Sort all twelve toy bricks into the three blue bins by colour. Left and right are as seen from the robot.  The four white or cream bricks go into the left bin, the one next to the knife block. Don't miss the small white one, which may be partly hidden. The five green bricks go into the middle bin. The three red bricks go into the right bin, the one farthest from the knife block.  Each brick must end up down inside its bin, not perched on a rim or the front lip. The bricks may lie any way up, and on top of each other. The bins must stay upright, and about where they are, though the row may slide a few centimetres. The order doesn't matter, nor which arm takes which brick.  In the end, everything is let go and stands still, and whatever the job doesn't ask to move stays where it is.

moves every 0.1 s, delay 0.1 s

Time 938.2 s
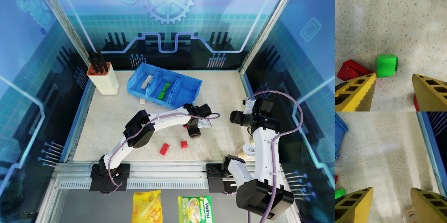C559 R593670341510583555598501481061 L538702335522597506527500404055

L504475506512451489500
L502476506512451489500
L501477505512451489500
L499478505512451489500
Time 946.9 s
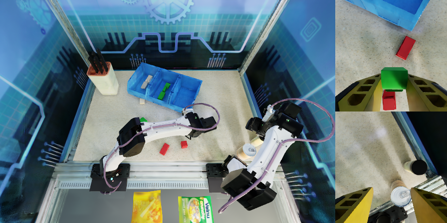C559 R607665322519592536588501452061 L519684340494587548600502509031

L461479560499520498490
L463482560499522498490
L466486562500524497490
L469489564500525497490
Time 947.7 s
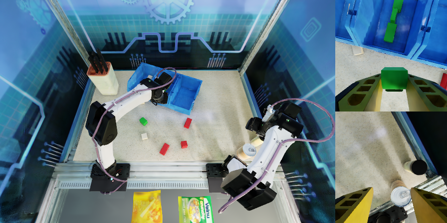C559 R607665322519592536588501452061 L484677379504590543599503483031

L513546571502524496490
L520547564503520496490
L524538552505516495490
L524531546506511494490
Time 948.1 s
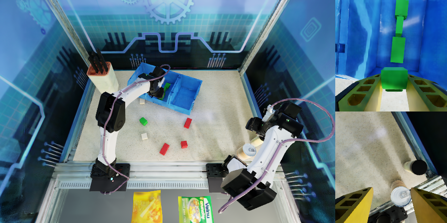C559 R607665322519591536588501452061 L483693395509592538595503469031

L521523537506508494490
L518519534506506494490
L514515528506505495490
L513512525506504495490
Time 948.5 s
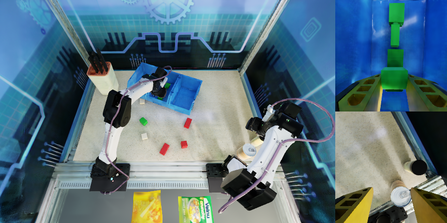C559 R607665322519591536588501452061 L486699401512592538594503465031

L512510522505504495490
L511509521505504495490
L510509520504503495490
L510508519504503496490
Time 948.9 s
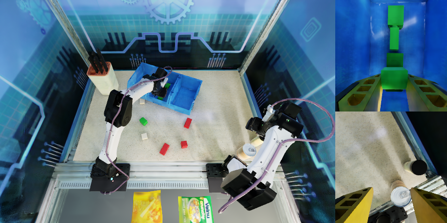C559 R607665322519591536588501452061 L486699402512591539594502465031

L509508519504503496490
L509508518504503496490
L509508517504503496490
L507507515503503496490
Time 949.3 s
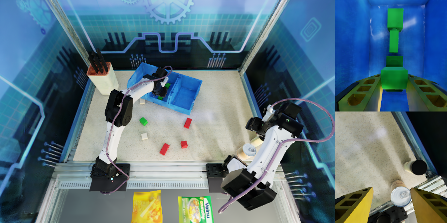C559 R607665322519591536588501452061 L487700403513591540593502464031

L506503511503502497490
L505498507503502498490
L504496504
L502497501
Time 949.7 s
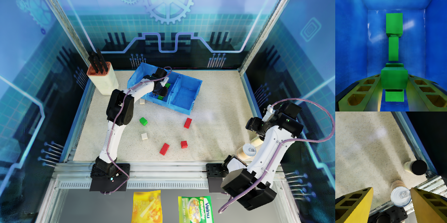C559 R607665322519591536588501452061 L488702406516590541593500463031

hold
hold
hold
L500499499500500500514
L500499499500499500510
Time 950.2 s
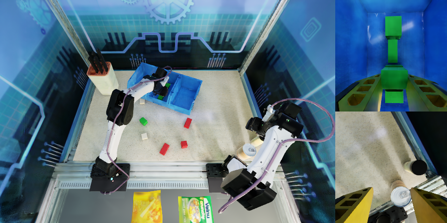C559 R607665322519591536588501452061 L489702407517589542593500462031

L500499499500499500509
hold
hold
hold
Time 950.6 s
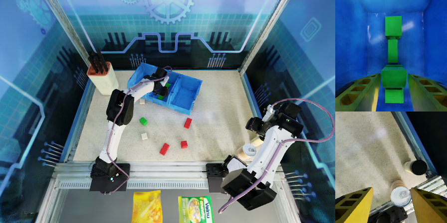C559 R607665322519591536588501452061 L489702407517589542593500462041

R488504504 L498492493
R475508508500499500500 L495485487
R456515514500498500500 L491473476
R444522514499499500500 L487460469
R437529514499503500500 L484448464502498499500
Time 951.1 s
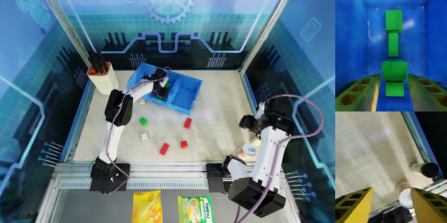C559 R594667328516591538592500461061 L486699402516590541593500462041

R438531514499507500500 L480446461502496499500
R439532516500511499500 L469460457502493499500
R441532519500513499500 L460474456501491500500
R441535522500512498500 L450495464502489500507
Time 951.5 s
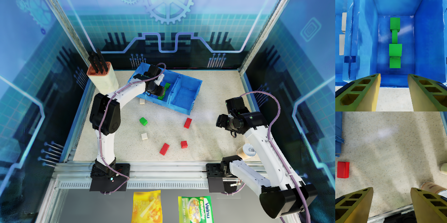C559 R569675333512592536594500467061 L480683390518588545594499465041

R441534523502511498500 L446506478504488499507
R439530524505509499500 L441517492506486499507
R436527527506507500500 L442522501508486498500
R440524528506505501500 L452522505510488498500
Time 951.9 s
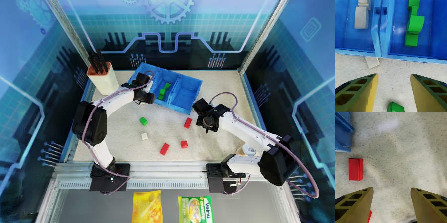C559 R550686338516594532593496465061 L465688383514588546596499474049

R446524527506504501500 L460519507511489498500
R461522520505503500500 L475513511511491498500
R472521515504501499500 L485509514511493498500
R486516508502501498500 L493503514509495499500
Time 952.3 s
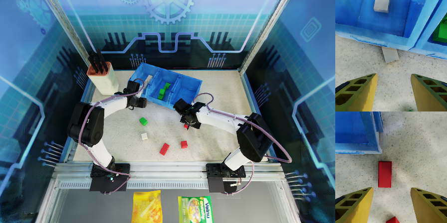C559 R531696347513593535593501462061 L453697384510585552599498483050

R494512505502500497500 L494505510506496499500
R499507501501500497500 L492508505503496500500
R501504499501500496500 L491511500500496501500
R502503497500499495500 L491513497498496502500
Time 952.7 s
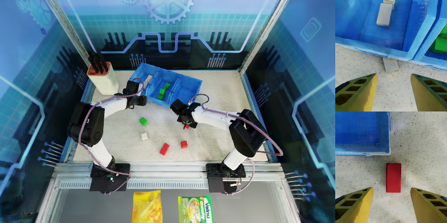C559 R529698349513592536592503461061 L454695387512580558599497484050

R503504496500499495500 L491513496498496502500
R504503495500499495500 L491513496498496502500
R504504495499499495500 L491512496498496502500
R504504495499499495500 L492511496498497501500
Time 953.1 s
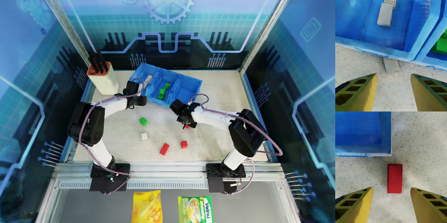C559 R529698350513592537592502462061 L454697387511581558599498485050

R504503496499500496500 L494507497
R504501497 L497502499
R504501497
R504501497
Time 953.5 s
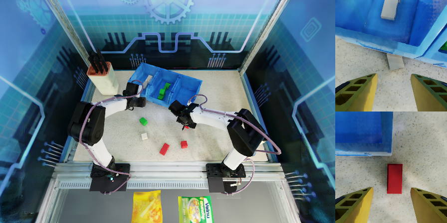C559 R529698349515591538592501462061 L452699386509582557599498487050

R503501497
R503501497
R502501497
R501501498
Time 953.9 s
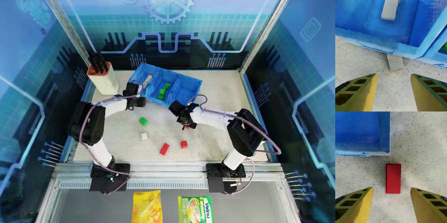C559 R530698349516591537592499462061 L452699386509582557599498487050

hold
hold
hold
R501507501 L502507500500499500496
R503513504 L503514500
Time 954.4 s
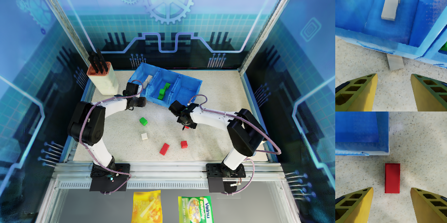C559 R530699349516592537592499462061 L452699386509582557599498488049

R504523506500501501500 L504525505500497499500
R505532509 L505532509501496498500
R504529510 L504526512502496497500
R501522512 L504516511503497497500
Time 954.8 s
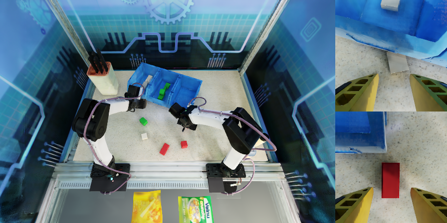C559 R531706349519592535592496461061 L451709387507583555600497491047

R498512512502500503500 L504504510504498498500
R498508510502499503500 L505499508504499499500
R500506507 L504500505
R500504506 L503501503
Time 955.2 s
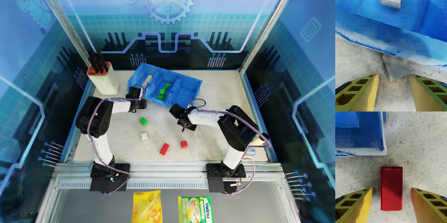C559 R531708350518592536592498460061 L452710389508581558600496493047

R501504504 L503501502
R502504504 L503501502
R502504504 L503500501
R501504503 L502500501
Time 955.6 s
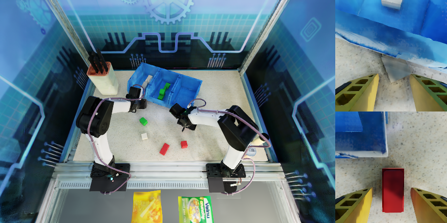C559 R531709351517591537592499460061 L452710390507581558600496493047

R500503501 L502500501
R499502500 L502500501
R499501499 L502500501
hold
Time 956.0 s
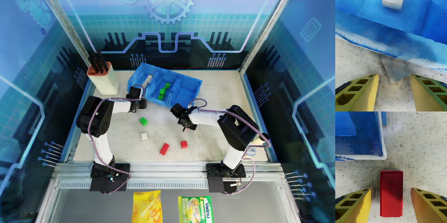C559 R531709351517591537592499461061 L452710390507581559600496494047

hold
hold
hold
hold
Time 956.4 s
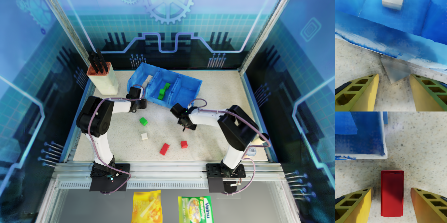C559 R531709351516592536592499461061 L452710390507581559600496494047

hold
R500500500500501500468 L502500500500501499479
R500500500500501500468 L501499500500501499479
R500500500500501500484 L502499500499501499489
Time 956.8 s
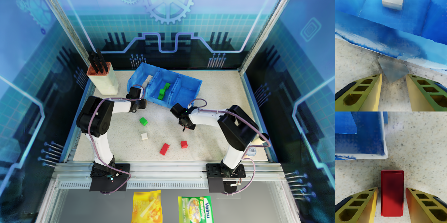C559 R531709351516592536592499461031 L452710390506580559600497494027

hold
hold
hold
R499500501500500500469 L501499500500501499474
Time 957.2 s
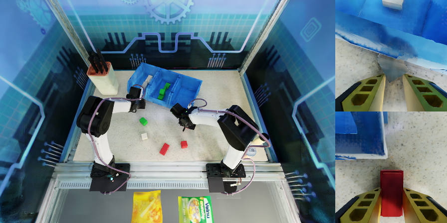C559 R531709351516592536592499461031 L452710390506581559600497494026

R499500501500500500469 L501499500500500499474
R499500501500501500470 L501499500500500500491
hold
hold
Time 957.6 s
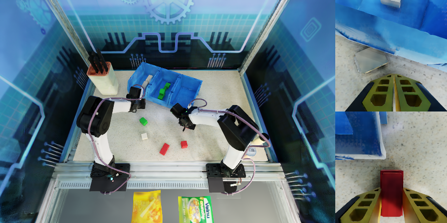C559 R531709351516592536592499461031 L452710390508581558600496493000

hold
R499491501 L497494493
R499483501 L495489487
R499467503 L491477477500502500500
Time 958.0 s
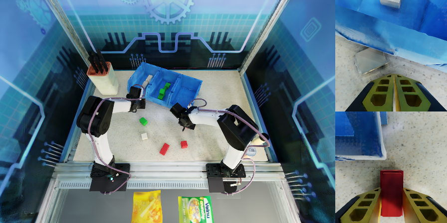C559 R531709352517592536592499460031 L452711390507581558600496493000

R498453505 L488465468501503500500
R498450507 L487461469501504500500
R499451506 L489465475501506501500
R502460502 L490481482498505502500
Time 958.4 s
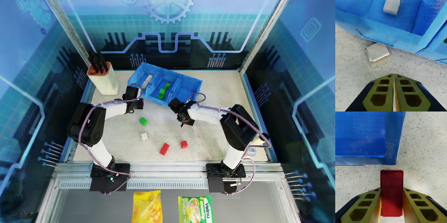C559 R529701355517592536592499460031 L451700384510579560599495491000

R504469499 L489492484497504503500
R505476497 L489498487497503503500
R504479497 L491496491499502502500
R502480498502498502490 L491494494
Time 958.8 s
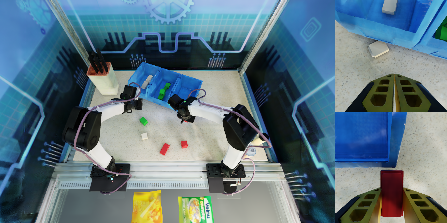C559 R529697355519592534591496459031 L451698381511581557599495487000

R501480500503498502490 L492493495
R500480500503498503490 L492493496
R501480500503499503490 L492492496
R500482500503499502490 L493495496
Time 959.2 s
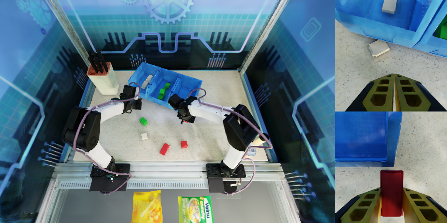C559 R529695355518592534591497459031 L450697381511581557599496487000

R500489500 L496500496
R500496500 L498504496
L499504498
L500502499
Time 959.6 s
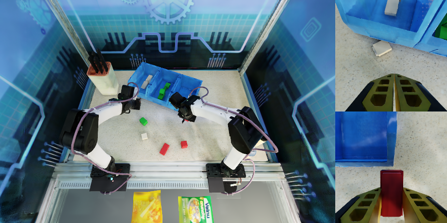C559 R529692355517592536592499460031 L449696380511581558599496486000

hold
hold
L500495503498493499500
L500490505496487497500
L501479512494477494500
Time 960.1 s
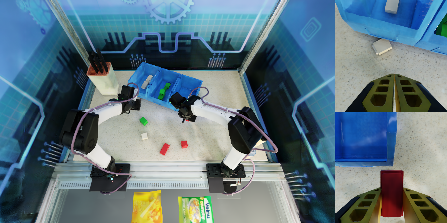C559 R529692355517592536592499460031 L448696378510582556599495489000

L502469520493469493500
L502467522491463492500
L501475516487461492500
L499481511484460493514
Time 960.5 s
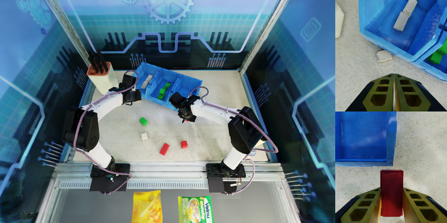C559 R529692355517592536592499460031 L450682388503584555597485518000

L497483509483459493509
L496494511483459494527
L495506512483459494520
L493527506482459494535
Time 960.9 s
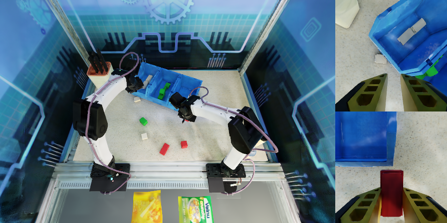C559 R529692355517592536592499460031 L451675396495589544582478553030

L491541501482458495524
L491548495482458495520
L490547497484458494509
L490541497486458494505
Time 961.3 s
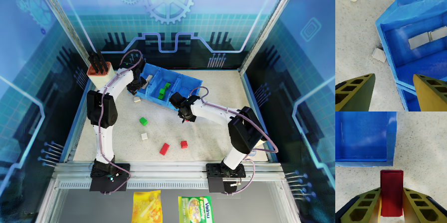C559 R529692355517592536592499460031 L451685398490595529560482578060

L491537497487458493500
L495531496489465494500
L497527493490472496500
L498521492491481498500
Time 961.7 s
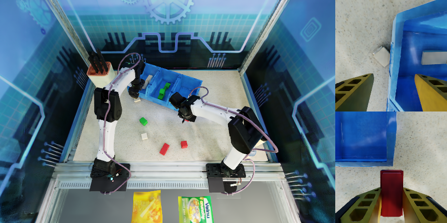C559 R529692355517592536592499460031 L449694399490598516528487595062

L498517493493488500500
L497513494494492501500
L497511494495494501500
L496512494495496502500
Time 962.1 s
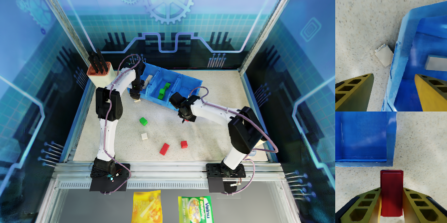C559 R529691355517592536592499460031 L449696399491599513518489598062

L496511495495496502500
L496512494495497502500
L497510495495497502500
L497506496497498502500
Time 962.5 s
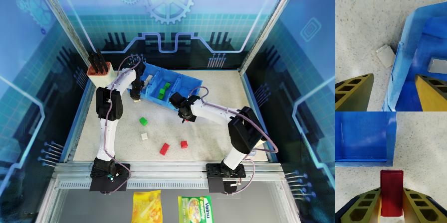C559 R529691355517592536592499460031 L449698398491599510516491598062

L498502499
L499499500
L499498501
hold
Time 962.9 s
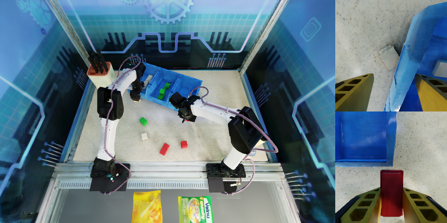C559 R529691355517592536592499460031 L449699397490599508514493599062

hold
hold
hold
hold
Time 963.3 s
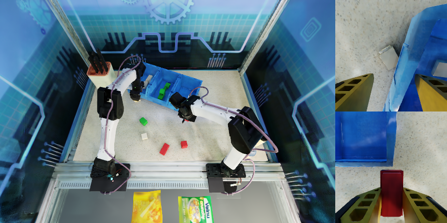C559 R529691355517592536592499460031 L448699397489599508514493599062

hold
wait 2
L500508500499501499500
L500514501499501498500
L500525501498501497500
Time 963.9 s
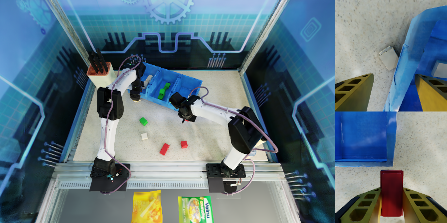C559 R529691355517592536592499460031 L448700397489599508514494599062

L499535502498501495500
L499535501497502494500
L501530501498502494500
L504519502499503494500
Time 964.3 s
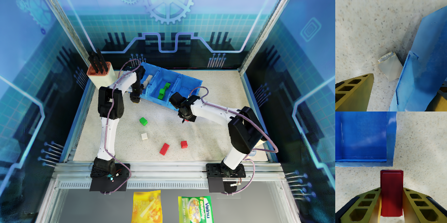C559 R529691355517592536592499460031 L446708397490599505513496599062

L506512501500503495500
L505509500500503496500
L504509499500502496500
L504509498499502497500
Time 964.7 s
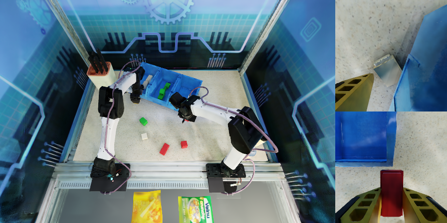C559 R529691355517592536592499460031 L447709398491599506514495599062

L504508498499502497500
L503505499500502497500
L502504499
L501502499
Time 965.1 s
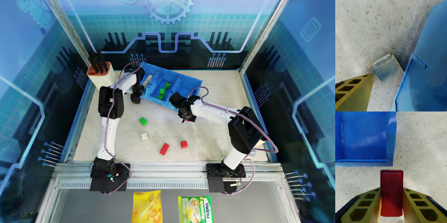C559 R529691355517592536592499460031 L448711398493600505515496599062

hold
hold
hold
L500500500500500500463
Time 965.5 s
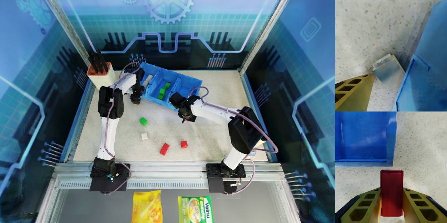C559 R529691355517592536592499460031 L448711398494600505516496599062

L500500500500500500463
L500500499500499500481
L499500498499499500483
L499500498499499500483
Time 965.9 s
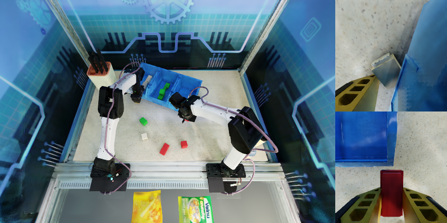C559 R529691355517592536592499460031 L448711398495600506516495599042

L499500498499499500484
L499500498
L499500498
L499500498
L499500498
L499500498
L499491498
L499483498
L500466500500507501490
L500450501501514502490
L500445504502519503490
L501447505503524503490
L503457502503522504490
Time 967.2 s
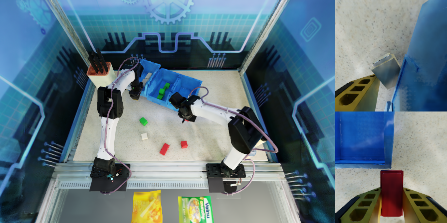C559 R529691355517592536592499460031 L447701401495600508523493597042

L504467499501521504490
L503475497500518504490
L502478496500517504490
L502484495500516504490
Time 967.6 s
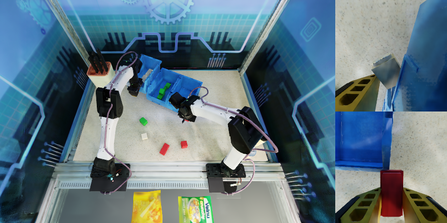C559 R529691355517592536592499460031 L447696402496599511526491596042

L502486495499516504490
L502486494499516504490
L503486494499516504490
L501486495499515504490
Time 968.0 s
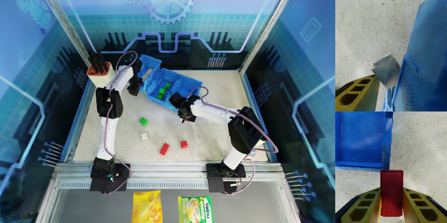C559 R529691355517592536592499460031 L447696402496599511527491596042

L501488494499514504490
L501491494499513504490
L501495493498511503490
L502495493498511503490
